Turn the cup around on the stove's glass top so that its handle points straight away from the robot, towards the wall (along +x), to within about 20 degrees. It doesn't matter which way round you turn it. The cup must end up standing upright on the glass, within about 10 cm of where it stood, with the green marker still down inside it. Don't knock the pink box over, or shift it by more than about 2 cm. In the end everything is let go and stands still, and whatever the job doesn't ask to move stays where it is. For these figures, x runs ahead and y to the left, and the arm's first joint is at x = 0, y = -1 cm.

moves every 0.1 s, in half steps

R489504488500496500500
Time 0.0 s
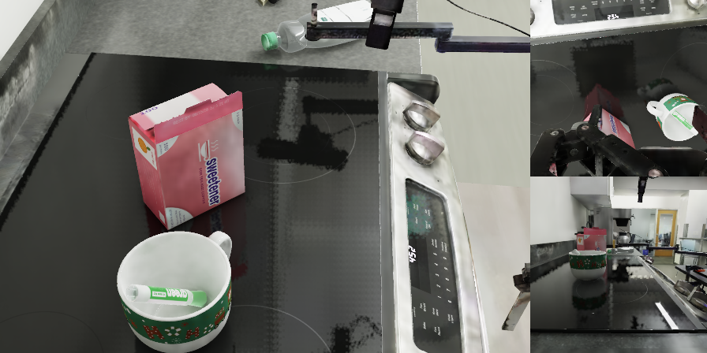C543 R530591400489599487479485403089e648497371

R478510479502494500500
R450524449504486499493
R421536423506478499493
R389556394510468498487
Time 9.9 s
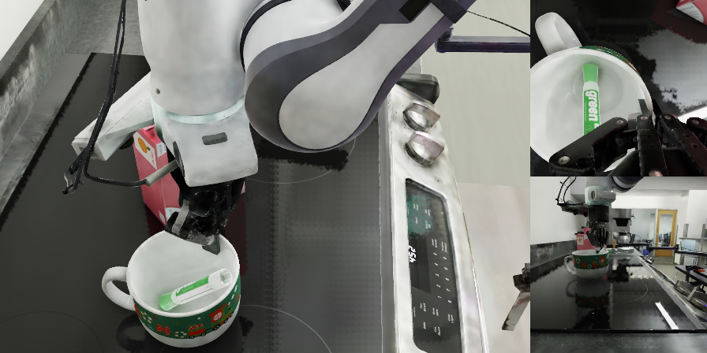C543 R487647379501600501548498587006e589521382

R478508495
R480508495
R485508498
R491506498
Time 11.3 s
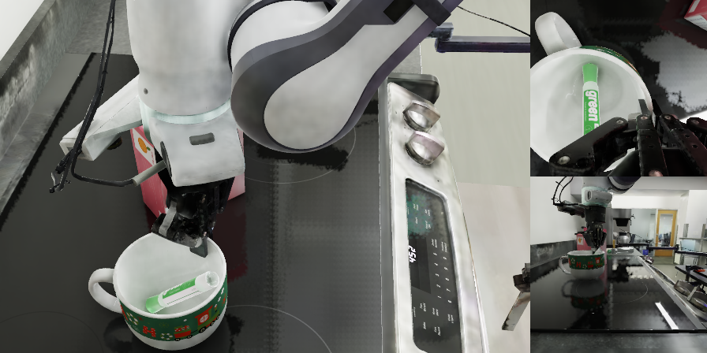C543 R484648378499600500548501587006e587523383

R506502499501500498535
R506504499501500498535
R504500499500500498532
R500496502500502500523
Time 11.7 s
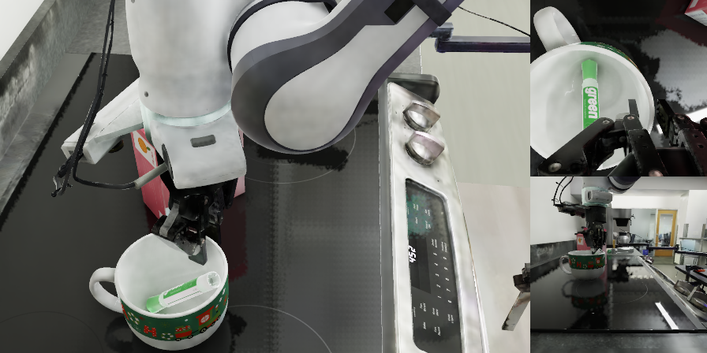C543 R485648378501600500548500588030e587522383

R499476502500502502515
R497456503500502502506
R499424502
R500398502
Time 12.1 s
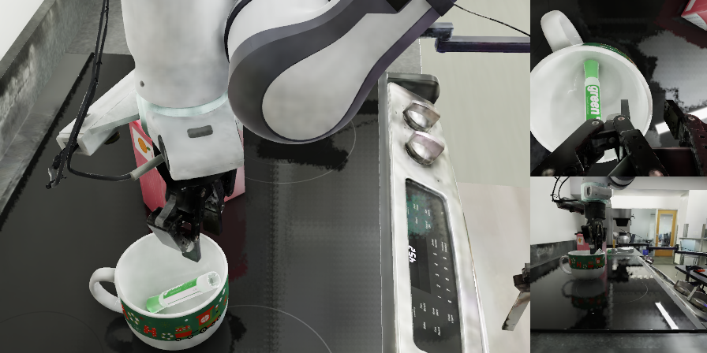C543 R484643378501600501548499588041e589521383

R502384501
R504382501e547458498
R506402500496502501540e539466500
R507422502496502501540
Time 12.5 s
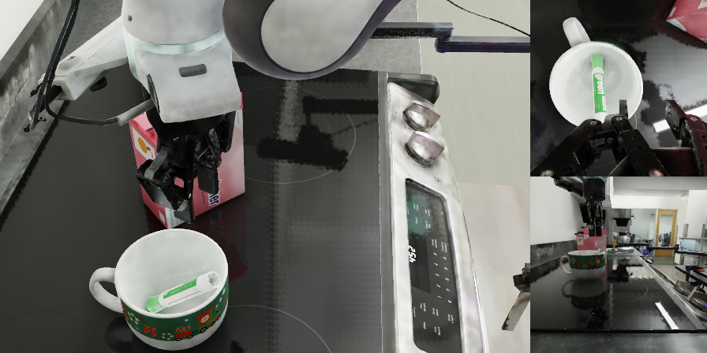C543 R484627378500600502548498588048e594516382

R505454503496502501540
R504478499496500501538
R503492497496500499529
R503496497494500500521
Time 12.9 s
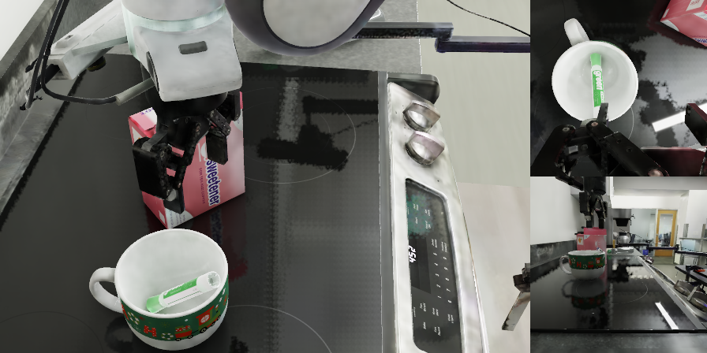C543 R484623378501600502548498587082e596514381

R501496498494500501512
R500494498
R500494498
R500494500
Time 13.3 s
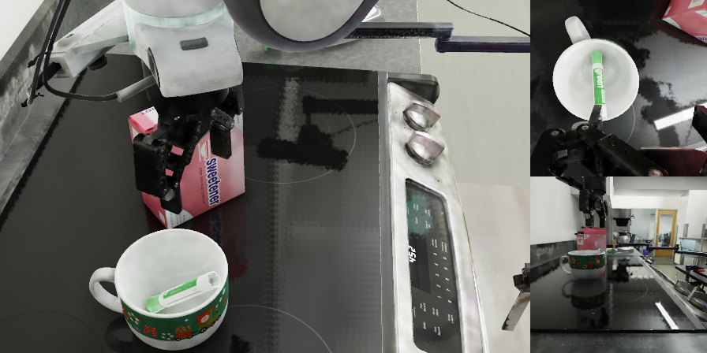C543 R484623378501600500548499588089e596514382

R500496498
hold
hold
hold
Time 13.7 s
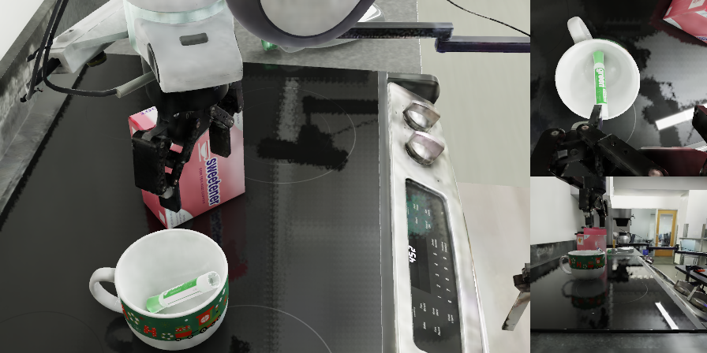C543 R484623378500600500548500588089e596514382

hold
hold
hold
hold
hold
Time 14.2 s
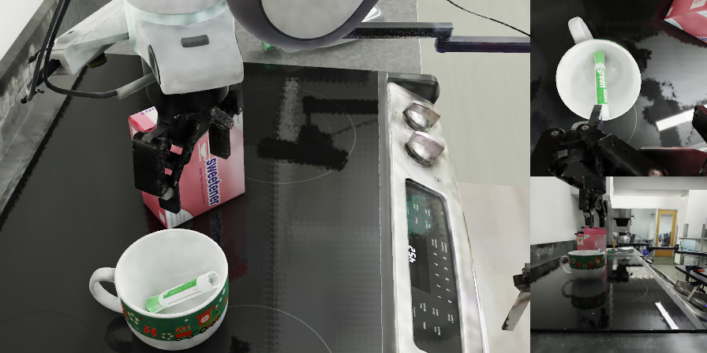C543 R484623378500600500548500588089e596514382

hold
hold
hold
hold
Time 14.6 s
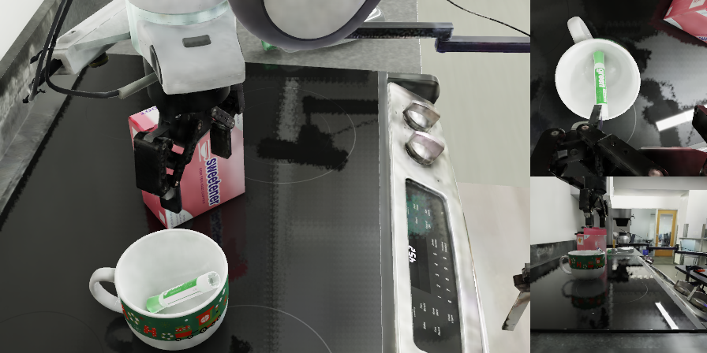C543 R484623378500600500548500588089e597514382

hold
hold
hold
hold
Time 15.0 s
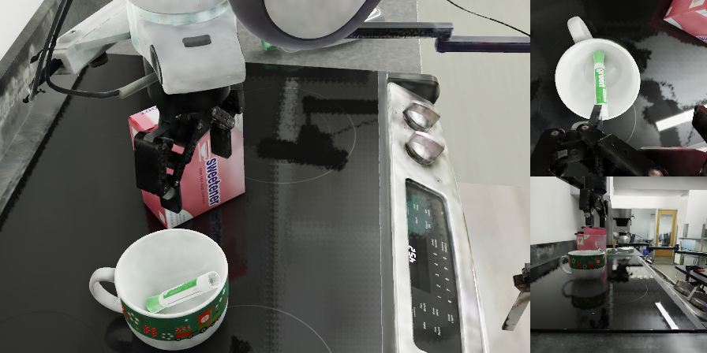C543 R484623378500600500548500588089e597514382

hold
hold
hold
hold
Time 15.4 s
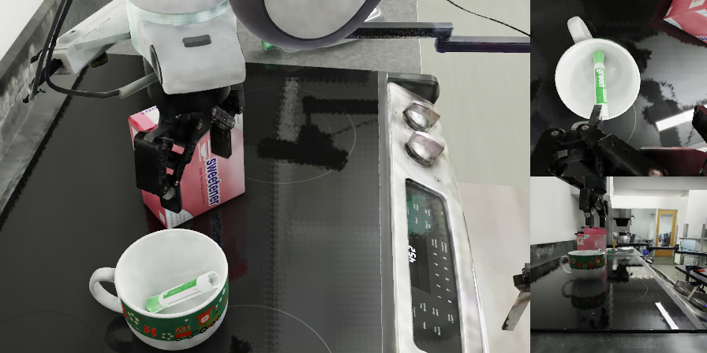C543 R484623378500600500548500588089e597514382

hold
hold
hold
hold
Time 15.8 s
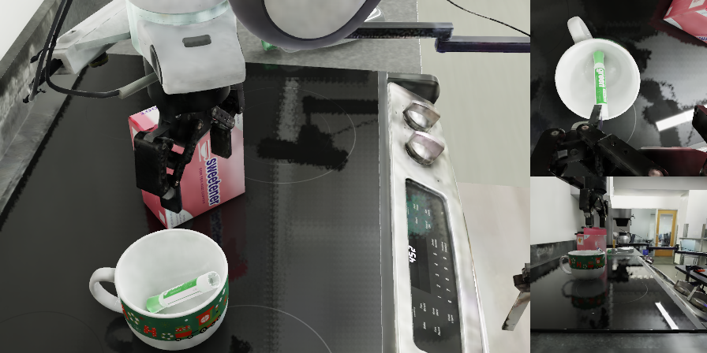C543 R484623378500600500548500588089e597514382

done
